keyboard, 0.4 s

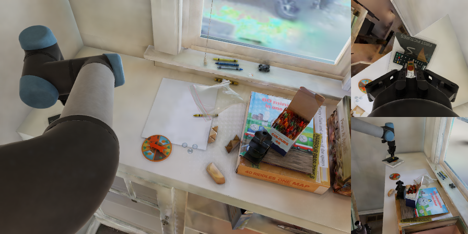R -322 688 526, 0 100 0, -65 0 76, 18. Camera 770, 0 80 60, 100 0 0

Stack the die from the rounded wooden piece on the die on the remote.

> z15
